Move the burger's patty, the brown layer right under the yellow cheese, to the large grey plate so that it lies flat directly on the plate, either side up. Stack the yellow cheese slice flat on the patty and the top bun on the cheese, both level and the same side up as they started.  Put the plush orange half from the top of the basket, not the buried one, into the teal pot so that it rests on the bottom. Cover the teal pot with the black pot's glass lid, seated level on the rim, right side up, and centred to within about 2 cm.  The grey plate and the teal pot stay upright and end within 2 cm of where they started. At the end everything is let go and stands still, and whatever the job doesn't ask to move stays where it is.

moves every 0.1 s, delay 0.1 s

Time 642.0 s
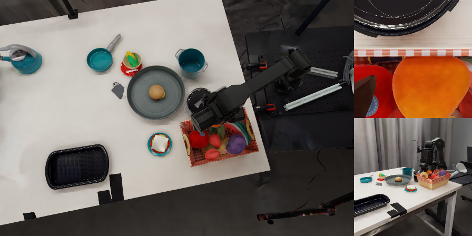C575 R539719301497600502597502523083

hold
hold
hold
R500500499499500500460
R500500499500500501460
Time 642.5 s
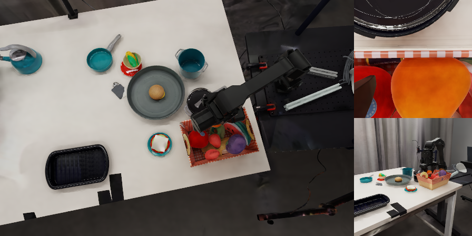C575 R539719301498600502597502523068

R500500500500500500472
R500500500500500500493
R500500500500500500495
R500501500500500500494
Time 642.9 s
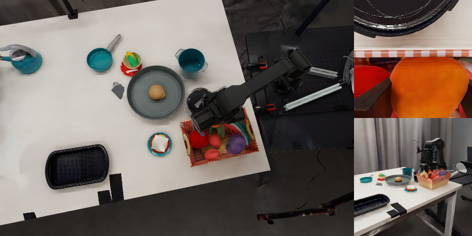C575 R539719301497600502597502523047

R500500500500500500494
R500491499499498502504
R500483501498498504500
R499467505497493505500
R498456509498489506500
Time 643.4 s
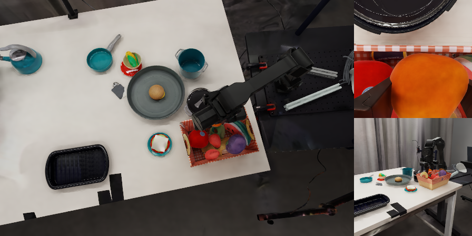C575 R539714301494600500597506525047

R492465531500480505500
R488480550503474504500
R482495561505471503500
R482501563505471503500
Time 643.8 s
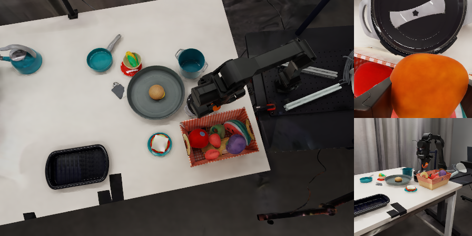C575 R534702319489599498582511556047

R482505564506471503500
R482506564506471503500
R482506564506471503500
R482508564506471502500
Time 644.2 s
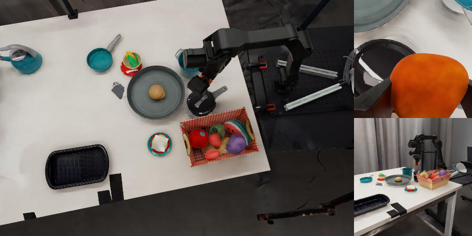C575 R528705345486599499553508584047

R483510561506473501500
R484510557506474501500
R488507540504481500500
R492505526503488499500
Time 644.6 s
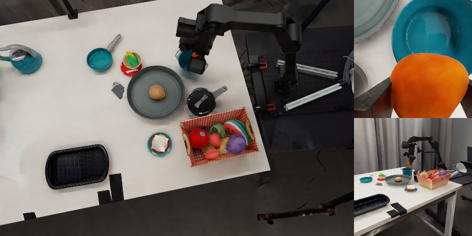C575 R522709369486599500520503598047

R496501511501495500500
R499501503
hold
hold
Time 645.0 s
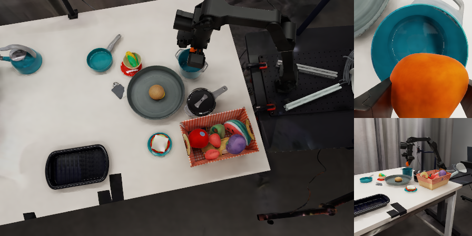C575 R521709371487599500517502599047

hold
hold
R499508500500500498500
R497517501
R494531501500500496500
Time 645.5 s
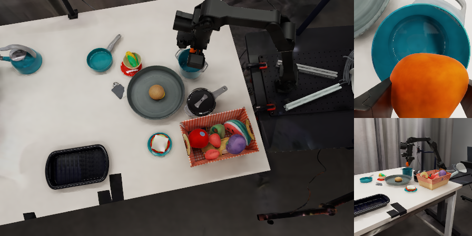C575 R521712371488599499517502599047

R492540501499500494500
R493537500499500494500
R495531500499500495500
R496522500500500497500
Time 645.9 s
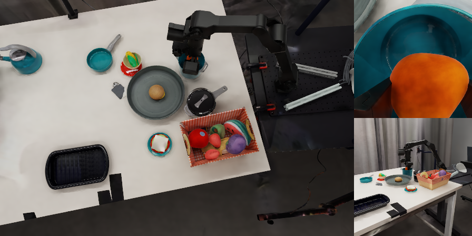C575 R519725371495600498517503599047

R497516500500500498500
R499509500
R499504501
R500500500
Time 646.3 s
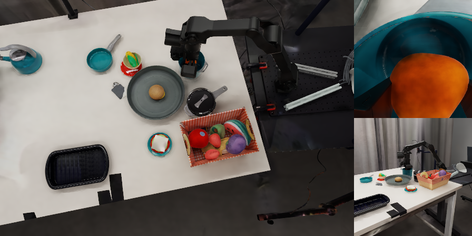C575 R518730371497600498517502599047

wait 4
R500500500500500500514
R500500500500500500511
R500499500500500500506
R500499500
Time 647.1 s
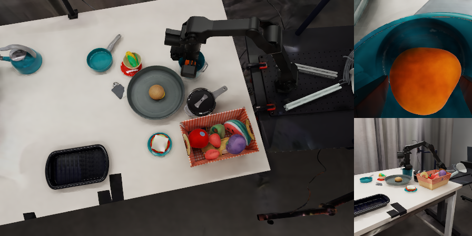C575 R518730371497600498517502599055

R500491500500499500500
R500484500500498500500
R501467497500494501500
R502453494499491502500
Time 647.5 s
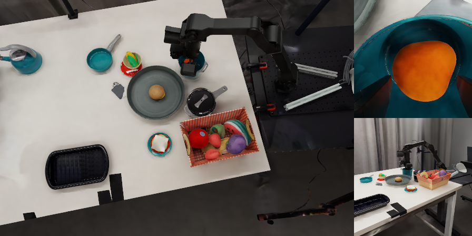C575 R517724371497600498514502599055

R507456478499482503500
R511466462499475504500
R512479451499470505500
R513486449499469505500
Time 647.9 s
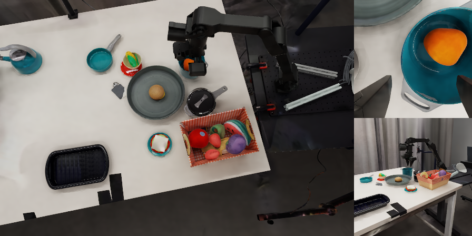C575 R520709359493600495483504598055

R514490448499469505500
R514490448499470505500
R513489450499471505500
R513489452499472504500
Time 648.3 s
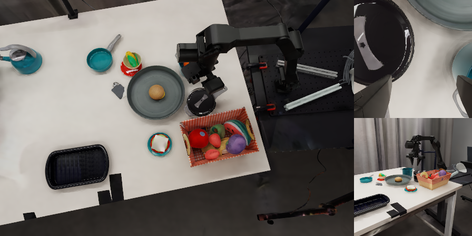C575 R524705338490599489444503583055

R510492465499480503500
R506495477499487502500
R503498491499494501500
R501499496
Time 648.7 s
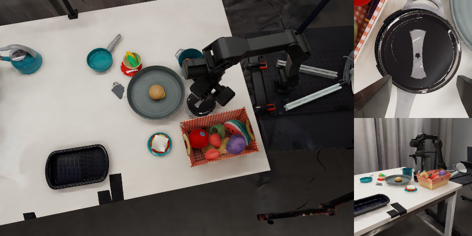C575 R526702328490598486428503570055

hold
hold
hold
R498505500500500501477
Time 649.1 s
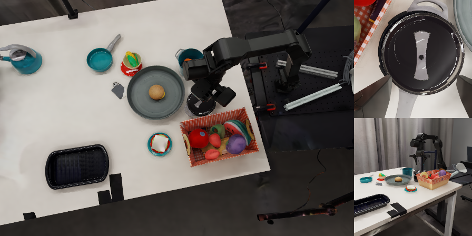C575 R527702327490598485427503569055

R498512498500500500477
R497522497500501500489
R496528496500501500509
R497524497
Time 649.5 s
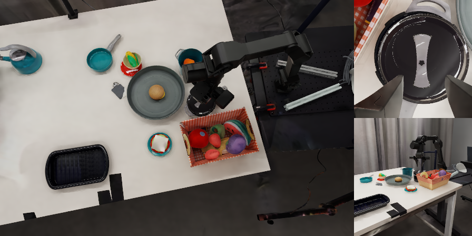C575 R525710326489598485428502569034

R498516499
R499511499
R499509499
R500506500
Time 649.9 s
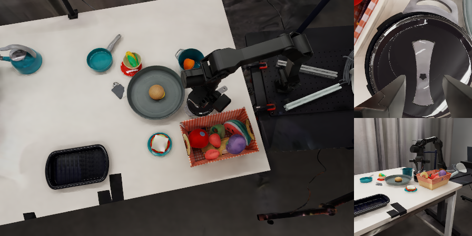C575 R525715326489598485428502569031

R500502500
hold
hold
R500500500500500500468
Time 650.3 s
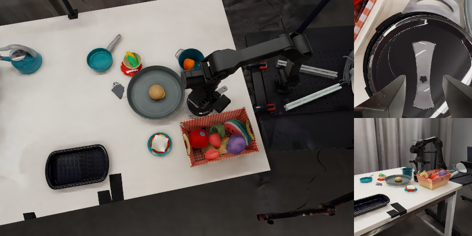C575 R525715326489598485428502569031

R500501500500500500468
R500501500501500500483
R500500500500500500492
R500500499500500500492
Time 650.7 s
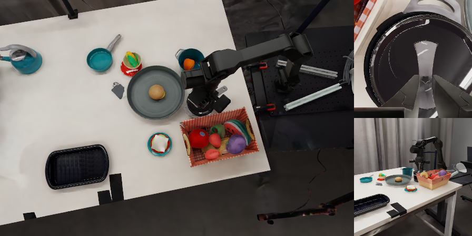C575 R525715326489598486428502569009

R500500500500500500492
R501492502
R503484503500502500492
R503470513499507500492
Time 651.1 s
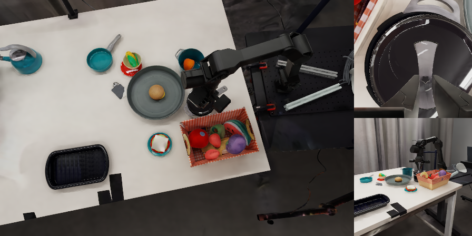C575 R525714326489598486428502569009

R503461524498511500492
R495471544497517500492
R489486557497521500492
R484500564497524501492
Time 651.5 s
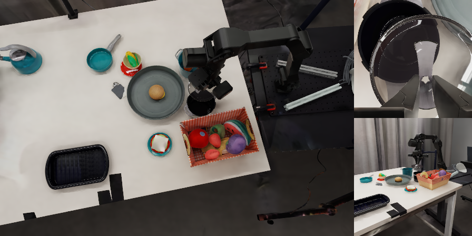C575 R525702339486598485442504581009

R484506563497524500492
R484513558497522500492
R485515555497520501492
R490513538498514501492
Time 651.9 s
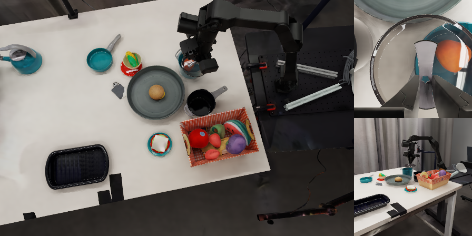C575 R520706364481597487471507595009

R493510524499509501492
R497505509500504500492
R499502502
hold
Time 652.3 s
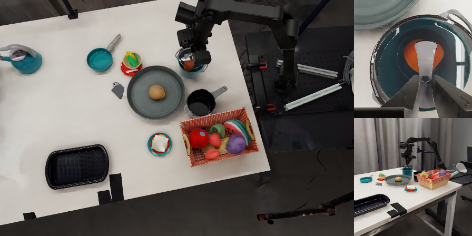C575 R518709372479597488482508598009

hold
hold
hold
R500504500
R500510501
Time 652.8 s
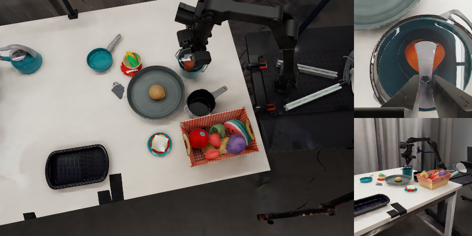C575 R518710372479597488482508598009

R500512500
R501510500
R500508499
R500506500
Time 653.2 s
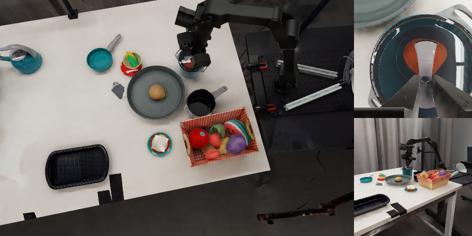C575 R518714372480597488482508598009

R500503500
hold
hold
hold
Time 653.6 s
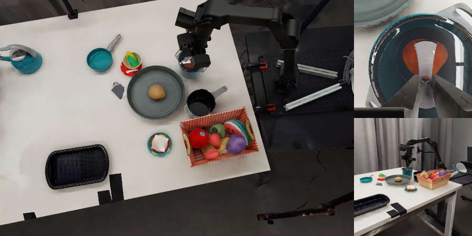C575 R518715372479597488482508598009

hold
R500499500500500500540
R500500500500500500540
R500500500500500500540
R500499500500500500528
R501491500500500500510
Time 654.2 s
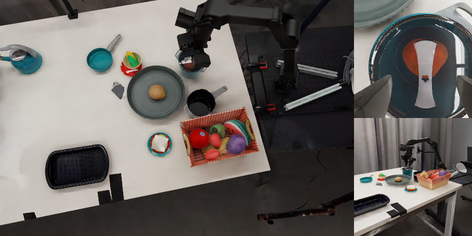C575 R518715372479597488482508598057

R502485500500499500506
R505471502500500501500
R507460503501500502500
R507463503501500503500
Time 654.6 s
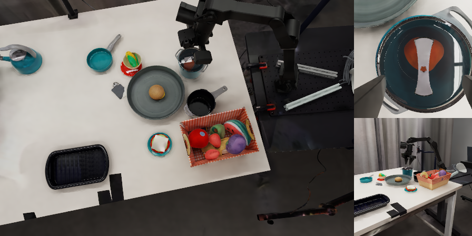C575 R520704373479597488482508598065

R506472503
R503486502
R501495500
hold
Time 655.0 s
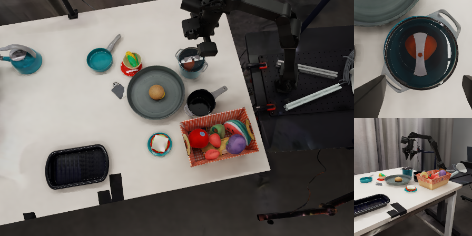C575 R521697374477597489482507598065

hold
hold
hold
hold
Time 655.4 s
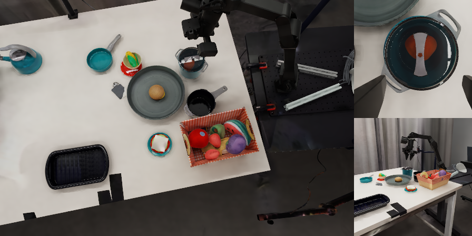C575 R521697374477597489482507598065

hold
hold
hold
hold
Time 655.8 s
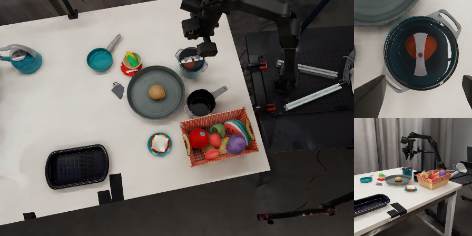C575 R521697374477597489482507598065

hold
hold
hold
hold
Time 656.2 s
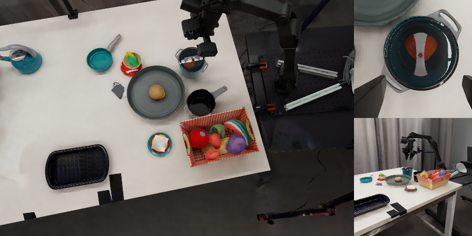C575 R521697374477597489482507598065

done
